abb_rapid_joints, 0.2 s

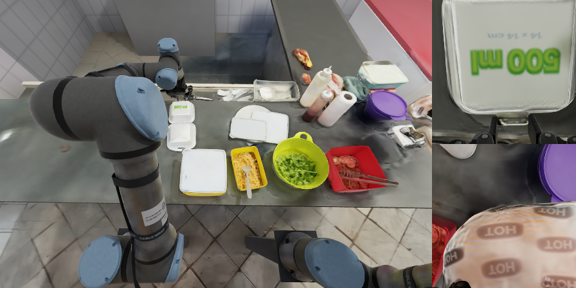R joints -124 -112 -76 -82 90 -60, 462 -782 246, 0 0 -100, 42 -91 0, 73. L joints -88 -129 -82 -58 90 -182, 711 197 41, 2 0 -100, -7 100 0, 35. Camera 67 1 762, 46 1 -89, 1 -100 0
T_ROB_R: MoveAbsJ [-124.5,-112.2,-75.6,-82.0,89.8,-59.7], vmax, fine, tool0;
T_ROB_R: g_MoveTo 72.6;
T_ROB_L: MoveAbsJ [-88.0,-128.6,-82.3,-57.8,90.1,-182.1], vmax, fine, tool0;
T_ROB_L: g_MoveTo 35.2;

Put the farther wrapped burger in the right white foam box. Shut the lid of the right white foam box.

T_ROB_R: MoveAbsJ [-120.3,-106.5,-80.1,-83.5,90.2,-52.7], vmax, fine, tool0;
T_ROB_L: MoveAbsJ [-88.1,-120.4,-92.5,-43.0,90.4,-182.2], vmax, fine, tool0;
T_ROB_L: g_MoveTo 34.9;
